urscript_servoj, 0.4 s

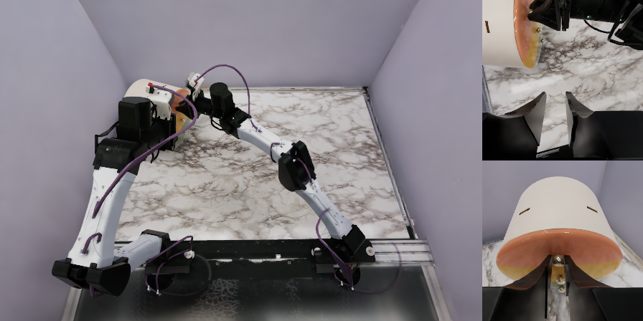R joints 44 153 143 8 -24 0, 479 254 224, 38 93 -3, 93 -38 -1, 19. L joints -12 62 78 -53 3 2, 281 246 319, 78 -20 -60, -25 -97 0, 30. Camera -173 44 954, 50 -1 -87, -2 -100 0
servoj([0.7733, 2.6678, 2.4979, 0.1408, -0.4192, -0.0074]) # right
rq_move(201) # right
servoj([-0.2088, 1.0869, 1.3694, -0.9223, 0.0541, 0.0348]) # left
rq_move(170) # left

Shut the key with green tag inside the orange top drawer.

servoj([0.7761, 2.6669, 2.4865, 0.1576, -0.4035, -0.0100]) # right
rq_move(220) # right
rq_move(167) # left
